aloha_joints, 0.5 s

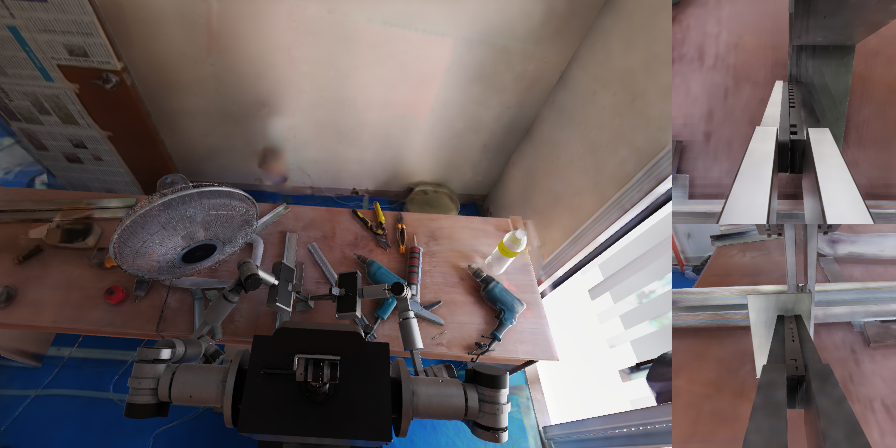R joints 120 -95 -101 -69 65 83 -76, 359 52 79, 1 92 -40, 100 -1 -1, 0. L joints -106 -90 129 -110 -36 95 37, 370 83 37, 2 -57 -82, -100 -1 -1, 1. Camera -134 -24 1275, 57 1 -82, 5 -100 2
[-1.853, -1.572, 2.255, -1.923, -0.620, 1.659, 0.648, 0.01, 2.090, -1.664, -1.754, -1.196, 1.135, 1.441, -1.329, 0.00]

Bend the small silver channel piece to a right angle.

[-1.881, -1.570, 2.239, -1.979, -0.644, 1.728, 0.597, 0.00, 2.088, -1.636, -1.738, -1.236, 1.147, 1.474, -1.314, 0.00]
